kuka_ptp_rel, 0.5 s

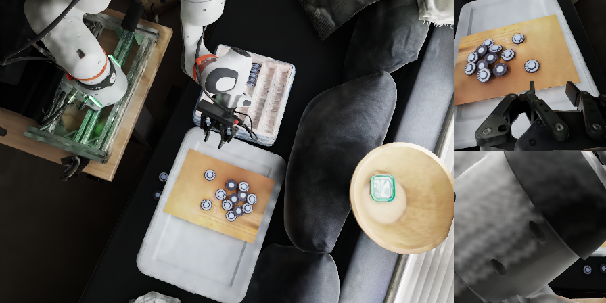R joints 59 50 -39 -138 -25 155 -28, 398 -39 -78, -4 -70 -71, -98 16 -10, 53. Camera 553 -318 1200, -7 20 -98, 94 34 0

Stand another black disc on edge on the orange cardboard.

PTP_REL {A1 -3.35, A2 7.54, A3 -0.39, A4 4.07, A5 -2.59, A6 2.40, A7 -3.46}
GRIP(52.7)
